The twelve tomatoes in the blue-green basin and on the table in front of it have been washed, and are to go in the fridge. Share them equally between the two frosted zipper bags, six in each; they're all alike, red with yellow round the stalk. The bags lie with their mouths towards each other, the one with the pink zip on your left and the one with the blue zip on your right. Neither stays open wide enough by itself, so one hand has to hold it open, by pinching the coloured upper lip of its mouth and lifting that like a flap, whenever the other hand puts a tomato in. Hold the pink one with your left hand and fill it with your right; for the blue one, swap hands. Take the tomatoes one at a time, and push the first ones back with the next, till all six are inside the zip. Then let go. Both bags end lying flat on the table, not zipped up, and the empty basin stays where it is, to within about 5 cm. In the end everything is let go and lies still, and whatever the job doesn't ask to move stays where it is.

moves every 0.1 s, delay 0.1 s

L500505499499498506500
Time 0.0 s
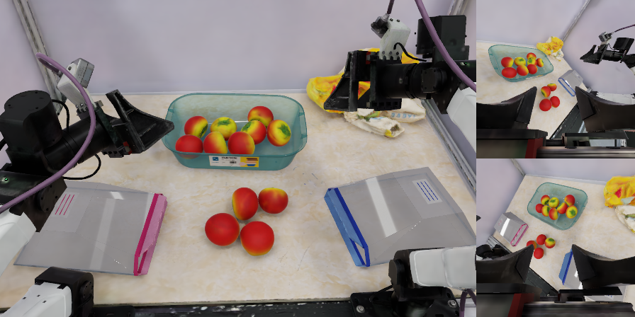C544 R550615407442544568581534547087 L464611385565503576566448446087

L501510499498496511500
L501519498498493519500
L499520499499490525500
L495525500500486531500
L490531503500483535500
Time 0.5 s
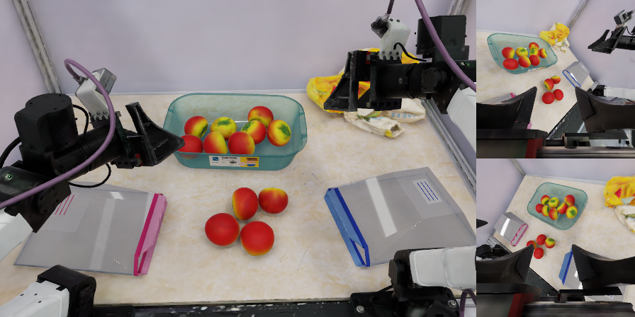C544 R550615407442544568581534547087 L468619383563518575573455449087

L486540504500479539495
L482545506501477541495
L480545507502475544486
L479543508503474544489
L478539508503474545482
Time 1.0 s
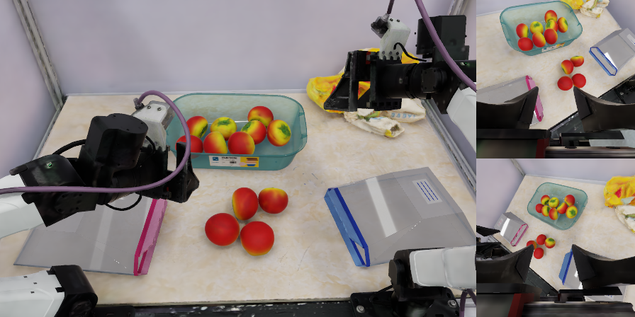C544 R550615407442544568581534547087 L471637379543546578590488457079

L480534507504474543489
L482525506505475540482
L483520504506477538489
L483515504506479535482
L483512503506481534489
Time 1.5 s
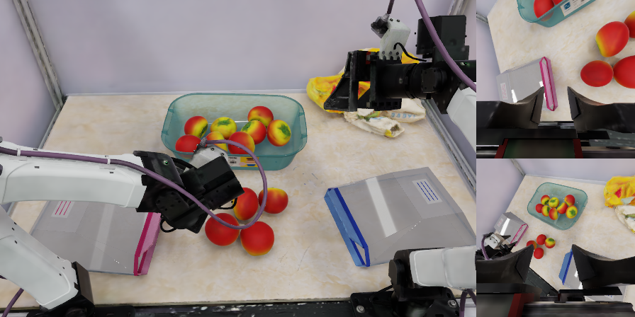C544 R550615407442544568581534547087 L469661379486563577585547477050

L481507504505484532488
L482502504505486530495
L482496504505489527500
L484492504505491524500
L487486504505495517500
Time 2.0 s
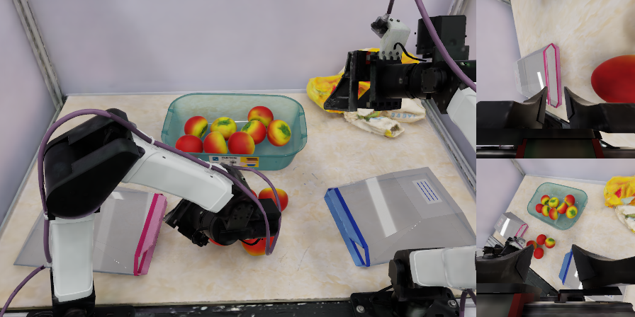C544 R550615407442544568581534547087 L465671378451553569565575488037

L490482505505498511500
L493480506505500506500
L496481507505501504500
L497482507505501504500
L498483507505501503500
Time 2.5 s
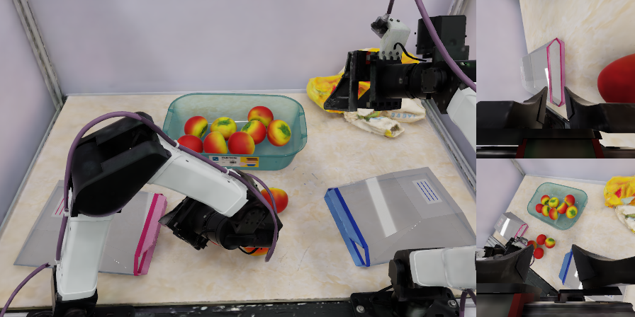C544 R550615407442544568581534547087 L463672377444549567558581491037

L498485506504501503500
L497489504503501503500
L497493502
L499496500
hold
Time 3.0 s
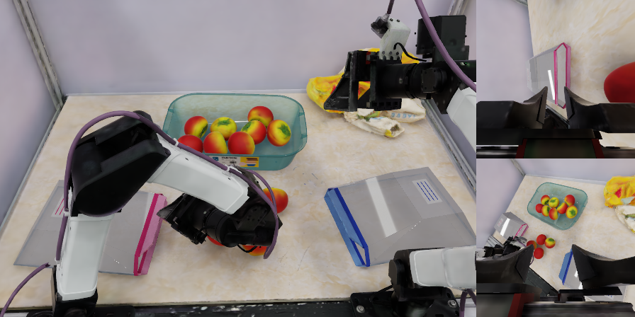C544 R550615407442544568581534547087 L462668379443543570555583493037

hold
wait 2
L497505500
L493509501
L487514502500499499495
L480518502499499500495
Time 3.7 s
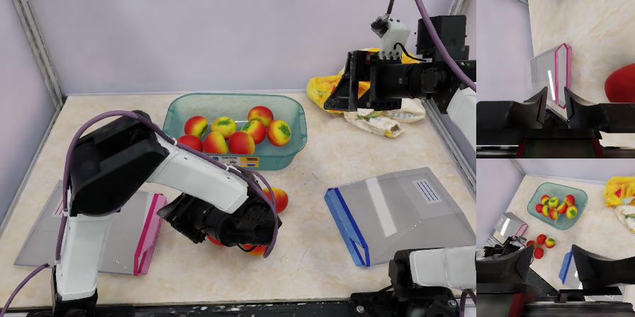C544 R550615407442544568581534547087 L462668379443543570556583494036

L480518503499500501494
L483517503
L489513503
L491511502
L494509501
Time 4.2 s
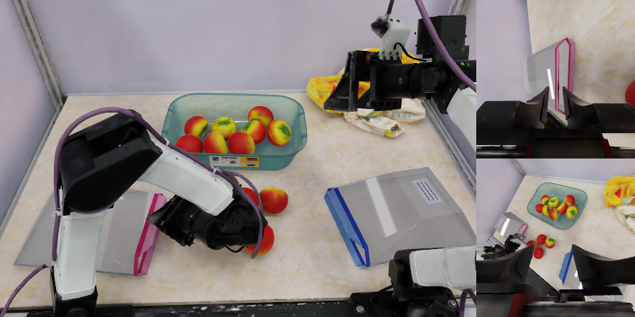C544 R550615407442544568581534547087 L456672380441544568556583495030

L495507501
L496505500
L496505500
L495504500
L495504500
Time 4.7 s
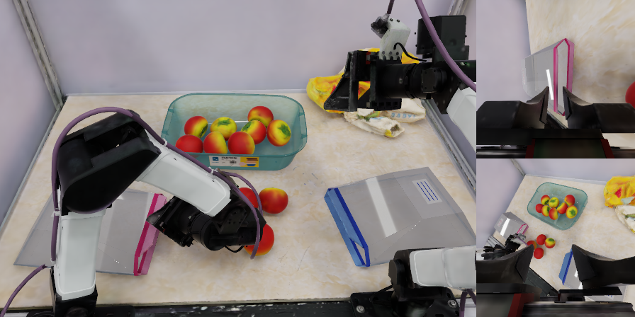C544 R550615407442544568581534547087 L455673380442544569557582495030

L496503500
L498502500
L500501500500500500470
L500501500500500500470
L500500500500500500481
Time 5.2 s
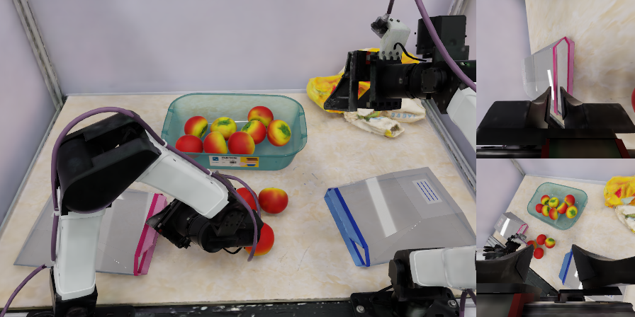C544 R550615407442544568581534547087 L454674380442544569556583494011

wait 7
L499498499499499498497
L498496499499499495497
R495504498500496498500 L499491499499500491497
R490508496501491495500 L501488499498500488497
R480517491501485492500 L503484499497500485497
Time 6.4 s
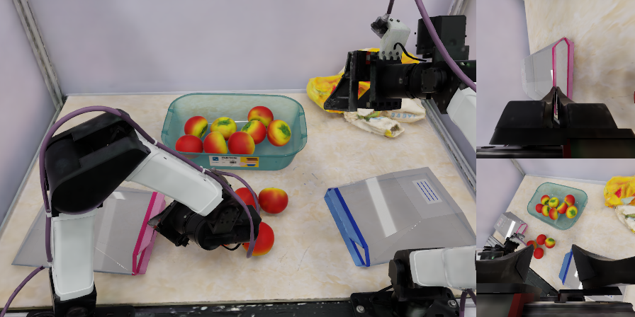C544 R550615407442544568581534547087 L454673380444545569558581494003

R470525486501480490500 L504482500497499483497
R459534481501475487500 L504480500496500480497
R455538480502473485500 L504478500496500477497
R452540480504472484500 L503476499495501474497
R452541482505471483500 L503475499495501472497
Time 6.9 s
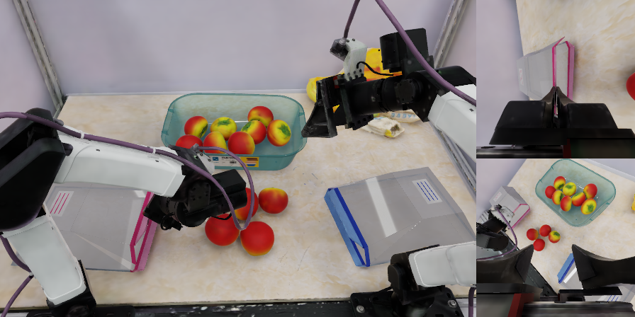C544 R536626399431553549568525569087 L453662380456558568576565493003

R453539484507470483500 L501475500494501470497
R452537487509469483500 L502475500494501467497
R451538487509468484500 L502477501493502465497
R451538487509467484500 L504477501494503464497
R452536488509467485500 L508479503494504465497
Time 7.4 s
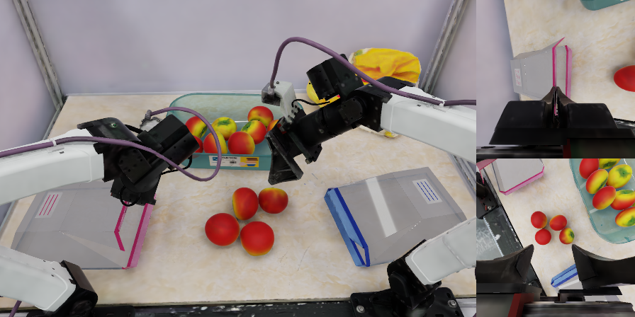C544 R517645389430569519538514591087 L445649380475571566593537495003

R451531490510467486500 L512480503494506466497
R453521494511468489500 L516482504495507468497
R456517496511469491500 L517482505496508469497
R466516497509472492500 L518482504497509472497
R474517496507474491500 L517482504497509473497
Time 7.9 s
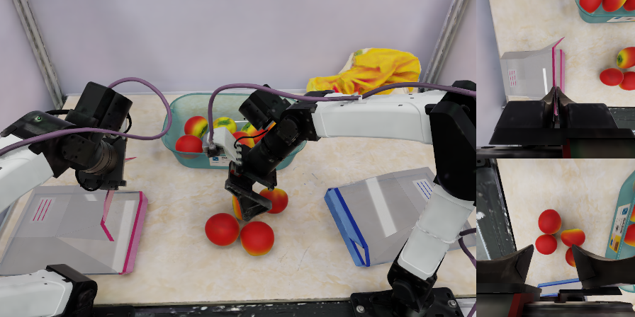C544 R500661382442581496501505600087 L438643380494577564600508499004

R483514497505477492500 L516481504498509476497
R488511498504479492500 L515481504498509478497
R493504499504485495500 L515481503498510480497
R496498500503490498500 L515481503499510482497
R497493499502494500500 L516482503499510484497
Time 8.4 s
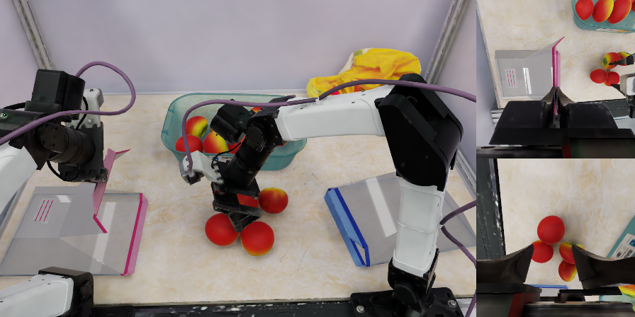C544 R495669381453587487478503598087 L434639381507577563600491500004

R496491499502496500500 L518483503499510485497
R496491499502497500500 L520485503500510487497
R496491500501497501500 L521486504501510488497
R496492500 L522488504501509489497
R497495500 L522487504502508489497
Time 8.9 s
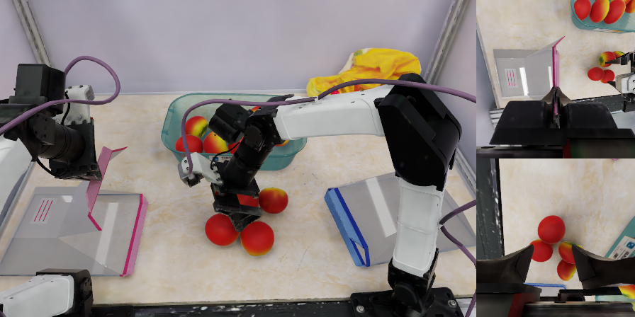C544 R495668381453587487475501597087 L433638380511578561599487499003

R499498498 L522487505502508489497
R499499498 L522487505502508488497
L522488505502507489497
L520489505502507490497
L517491504503506491497
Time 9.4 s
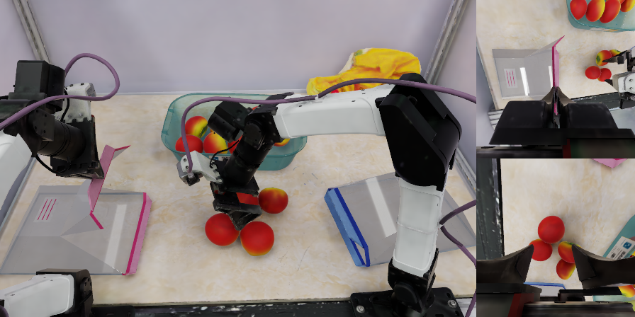C544 R494667381454588486474501597087 L434636381515578560599484497004

L513493503502504493497
L510495503502503495497
L508496503502502496497
L505497503502501497497
L504497503502501498497
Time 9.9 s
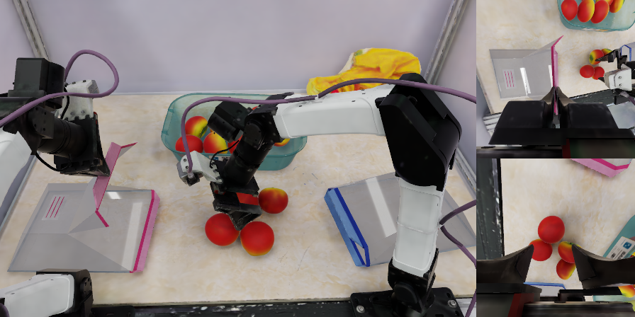C544 R494667381454588486474501597087 L437635381521577560597479493004

L502498503
L501498503
L501498503
L500499503
L499499502
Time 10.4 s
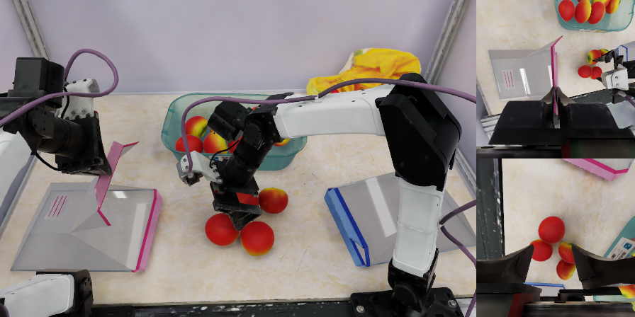C544 R494667381453587486474502596087 L438635381523576560597477492004

L499499502
L499499502
L499499502
L499499502
L499499502
hold
R496509498
R491518494
R490527494
R492536494
R498540496499502497500
R499539498499503497500
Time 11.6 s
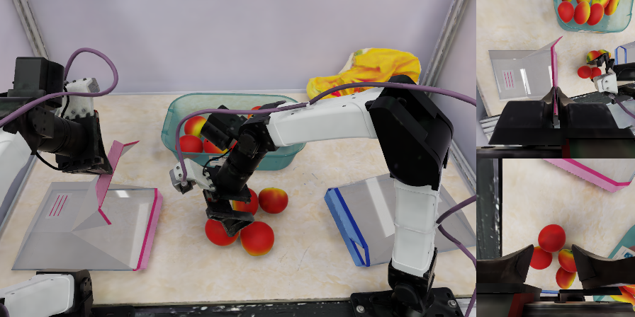C544 R490672379452586485471500596087 L438634382523576561597476492004

R499533499500503498500
R500529499501502498500 L499501499
R502525499501502498500 L499502499
R504522499501502498500 L499502499
R506518500500503497500 L499502499
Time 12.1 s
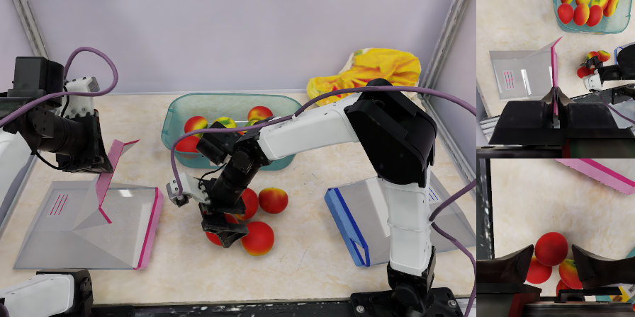C544 R487679379451586485471501596087 L438634382524575562597476492004

R508515500500503497500 L499502499
R508514499500503496500 L499502499
R509513499500502496500 L499501499
R509513499500502496500 L499501499
R510513499500502496500 L499501499
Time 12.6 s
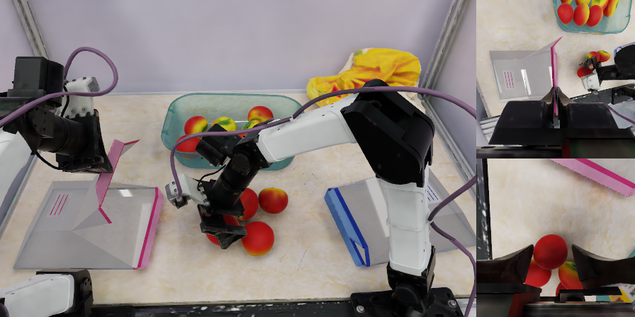C544 R487681379450586486472500596087 L438634382524575562597476492004

R509512499500502496500 L499502499
R507509500500502497500 L498501499
R503504501501501498460 L498501499
R501500502501501499460 L499501499
R500499501500500500460 L499501499
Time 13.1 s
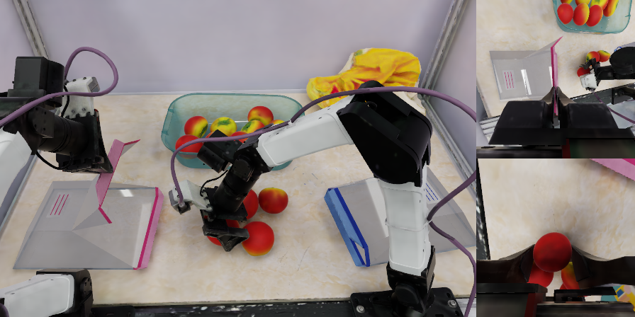C544 R489684378453587486474501596073 L438634382524575562597476492004

R500499501500500500460 L499501499
R500499501500500500460 L499501499
R500499501500500500460 L499501499
L499501499
L499501499
L499501499
L499501499
L499501499
L499501499
L499501499
L499501499
L499501499
L499501499
L499501499
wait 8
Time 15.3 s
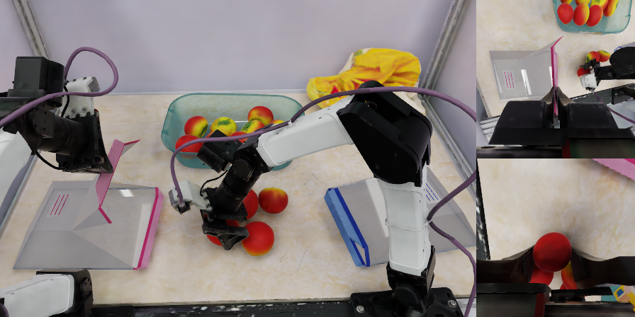C544 R489684378453587486474501596069 L438634382524575562597476492004

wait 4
R499492500500501503490
R499485500500501505490
R498470500500503510490
R496455499499505515490
R495435498499507522490
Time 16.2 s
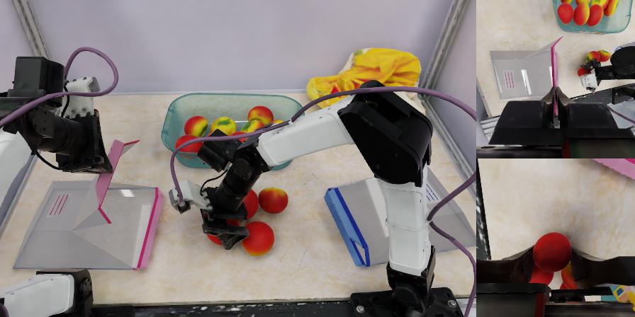C544 R489682379452587487475501597069 L438634382523575561597477492004

R494424496497508526490
R491421492496508529490
R486422491495508530490
R472433487495508531490
R459441485495508532490
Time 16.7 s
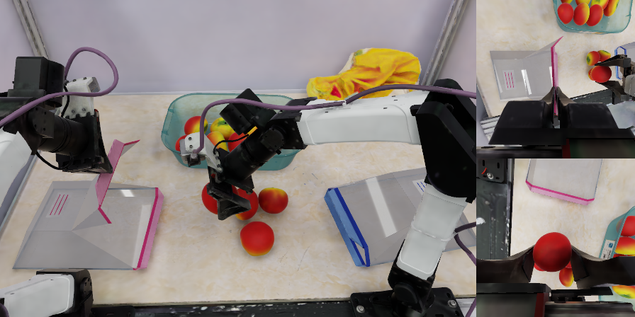C544 R487656380429570494487495599069 L438634382523575561597477492004

R446464485495508532490
R437481484496507532490
R437498487497507531490
R439510495499508529490
R445517502500509528490
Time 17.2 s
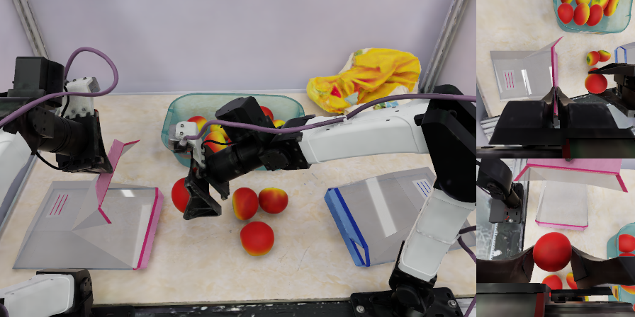C544 R473649374413550496496500600069 L438634382523575562597477492004

R448517505502509529490
R449509507504508529490
R449502507505506528490
R450492507506504525490
R450484507507503522490
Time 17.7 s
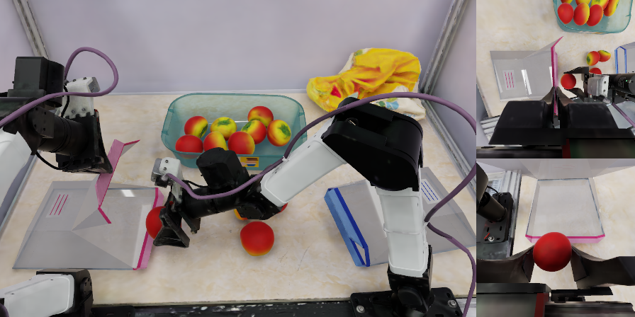C544 R456672374407536503505505600069 L438634382523575562597477492004

R449475508507502521490
R451472507507502519490
R457474505506501517490
R463479502504501513490
R468480501503501511490
